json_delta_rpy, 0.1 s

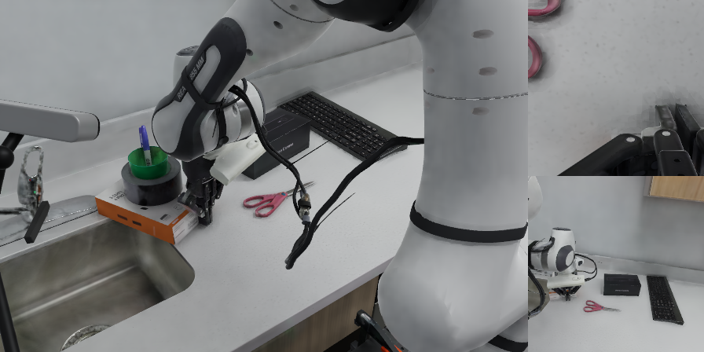R 535 26 15, 0 1 -100, -38 92 1, 3. Camera -166 416 645, 66 -50 -56, -61 -80 0

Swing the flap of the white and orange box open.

{"arm": {"position": {"x": -1.5, "y": -0.6, "z": 0.5}, "rotation": {"roll": -1.3, "pitch": 3.3, "yaw": 0.0}, "grip": 0.00}}
